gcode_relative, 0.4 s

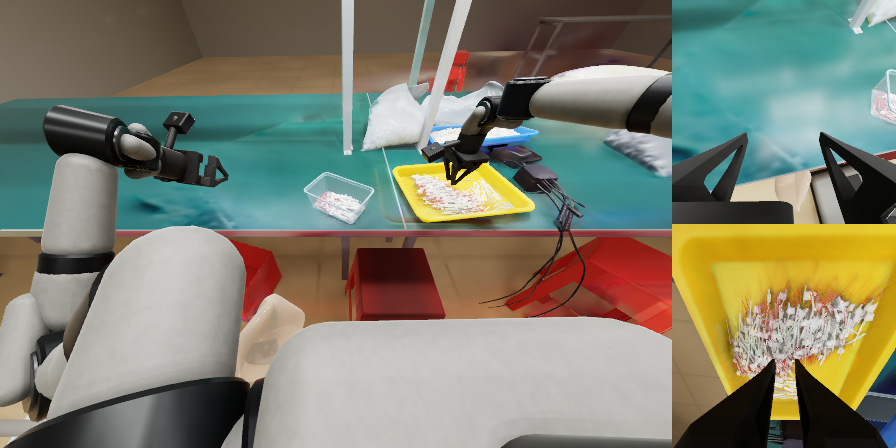R 561 -264 73, 1 0 -100, 99 14 1, 22. L 520 381 132, 69 -15 -70, -21 -98 0, 89. Base. Camera 63 63 424, 69 0 -72, -1 -100 -2

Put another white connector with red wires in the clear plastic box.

T1 G91 G1 X2.4 Y-0.6 Z-31.8 A0.2 B-0.2 C-0.2 S22.4
